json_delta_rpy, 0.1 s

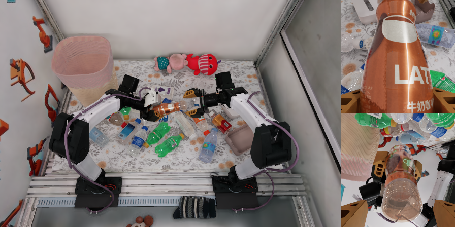R 296 -84 220, 1 93 -36, -97 -9 -24, 65. L 296 29 170, -2 -86 -51, -100 1 2, 55. Camera -167 4 958, 49 -2 -87, -1 -100 2

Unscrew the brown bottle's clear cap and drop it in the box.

{"right": {"grip": 0.72}, "left": {"grip": 0.49}}
